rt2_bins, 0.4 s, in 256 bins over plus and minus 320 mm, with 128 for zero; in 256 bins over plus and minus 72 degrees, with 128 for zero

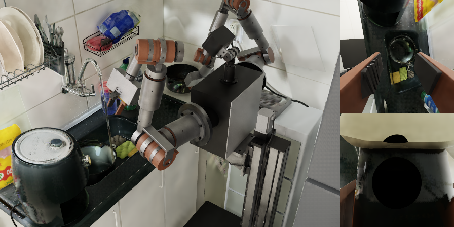R 311 -308 83, 53 -29 -80, -48 -88 0, 42. L 289 325 287, 28 38 -88, 96 -15 24, 45. Camera -672 1269 1168, 48 -67 -56, -81 -59 0

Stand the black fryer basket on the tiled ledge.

0 128 128 128 128 128 128 0 128 128 128 128 128 128 99
